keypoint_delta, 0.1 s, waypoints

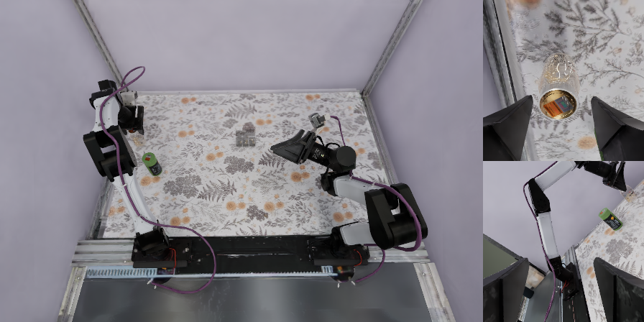R 102 680 443, -92 -25 31, 1 77 64, 76. L -453 877 658, 1 93 36, 100 0 -1, 69. Camera 966, -1 86 51, 100 1 0

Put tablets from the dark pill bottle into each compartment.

R500499499500500502500500501 L501475499503501503493499501
